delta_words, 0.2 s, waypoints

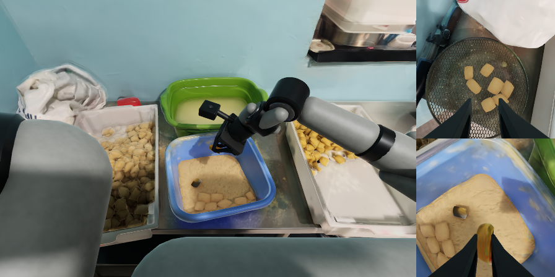R 26 425 384, -52 83 19, 35 1 94, 14. L -538 421 282, -24 83 51, 91 0 42, 27. Base. Camera 585, 0 71 70, 100 -1 0

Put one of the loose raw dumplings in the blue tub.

R left 37 down 25 near 1 tipaway 1 tipleft 1 close 1 L right 0 open 2 B500500500
